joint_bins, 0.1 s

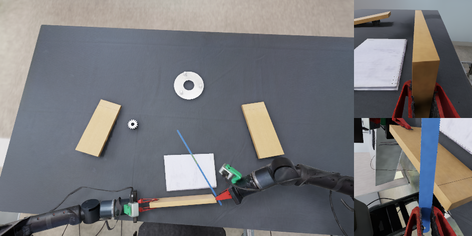R joints 13 118 -48 26 -46 15, 205 -142 144, -39 76 -53, 30 -44 -85, 12. L joints 22 122 -57 -89 15 155, 175 90 53, 7 -98 -16, -100 -7 -1, 16. Camera 310 -7 872, 24 1 -97, -1 -100 -1

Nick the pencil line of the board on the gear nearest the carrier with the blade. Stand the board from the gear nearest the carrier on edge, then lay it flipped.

130 130 128 126 125 128 0 128 128 128 128 128 128 0
